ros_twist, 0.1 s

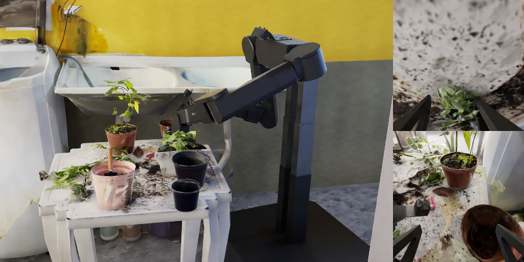R 377 -239 130, 93 -2 -38, -2 -100 1, 99. L 414 -71 16, 6 13 -99, -93 -36 -10, 56. Camera 978 1692 805, -32 -88 -34, -94 34 0

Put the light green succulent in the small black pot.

right_twist: {linear: {x: 0.000, y: 0.000, z: 0.000}, angular: {x: 0.00, y: 0.00, z: 0.00}}
right_gripper: {position: 0.099}
left_twist: {linear: {x: -0.005, y: 0.000, z: -0.010}, angular: {x: 0.02, y: 0.04, z: 0.01}}
left_gripper: {position: 0.044}
